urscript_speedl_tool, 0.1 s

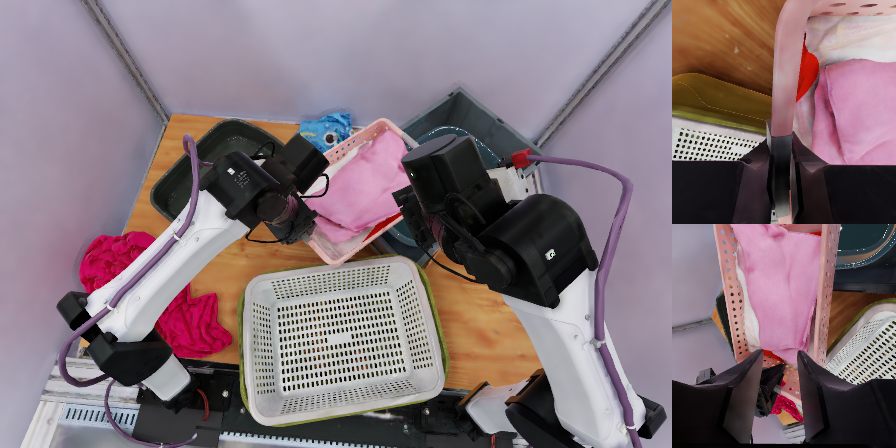R 115 460 252, 5 71 70, 48 60 -64, 32. L -56 594 264, 6 94 34, 77 -26 58, 8. Camera 831, 1 91 42, 100 -1 0

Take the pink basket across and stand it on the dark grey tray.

speedl(in_tool([-0.005, 0.006, -0.002, -0.02, 0.00, -0.02]), a=5) # right
rq_move(162) # right
speedl(in_tool([0.000, 0.000, 0.000, 0.00, 0.00, 0.00]), a=5) # left
rq_move(255) # left
